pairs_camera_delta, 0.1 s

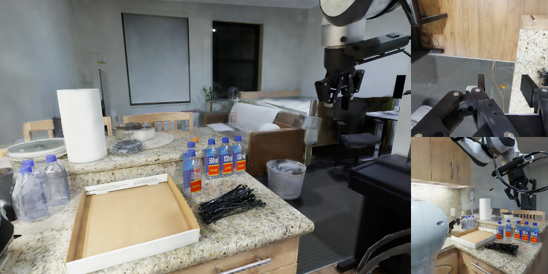R 360 -76 614, 19 89 42, -91 32 -26, 47. Camera 438, -1 -97 -25

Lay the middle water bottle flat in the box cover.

position x=-31 y=+8 z=+27 rotation rx=+4.9 ry=-0.3 rz=+3.1 grip=+1
